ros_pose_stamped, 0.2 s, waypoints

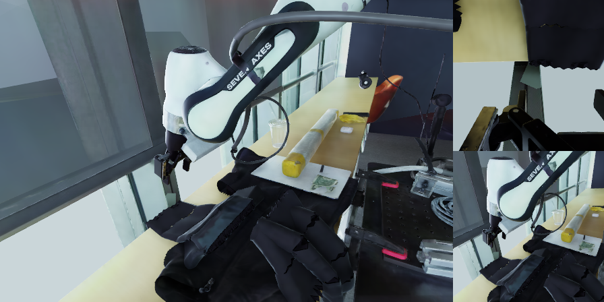R 790 225 133, 36 -1 -93, 0 100 -2, 75. Camera 341 578 444, 54 -73 -41, -82 -56 -9
pose: {position: {x: 0.7897, y: 0.2249, z: 0.1331}, orientation: {x: -0.004, y: 0.983, z: -0.007, w: 0.182}}
gripper: {position: 0.0753}

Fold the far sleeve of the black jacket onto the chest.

pose: {position: {x: 0.7950, y: 0.2297, z: 0.0999}, orientation: {x: -0.002, y: 0.985, z: 0.001, w: 0.174}}
gripper: {position: 0.0757}
